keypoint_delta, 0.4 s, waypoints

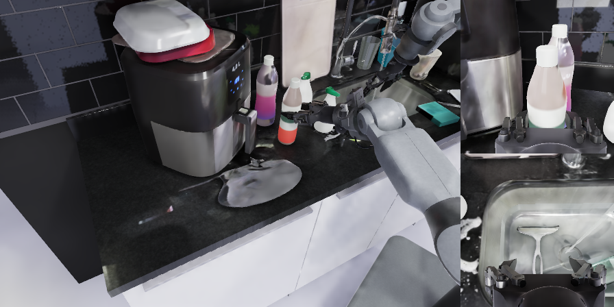R 497 591 934, -16 94 30, 89 0 46, 88. L 174 544 775, -65 35 68, 72 0 69, 57. Camera 842, -1 68 73, 100 2 0

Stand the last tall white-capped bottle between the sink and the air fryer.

R500500500496500497504500501 L501504500492501492509501508
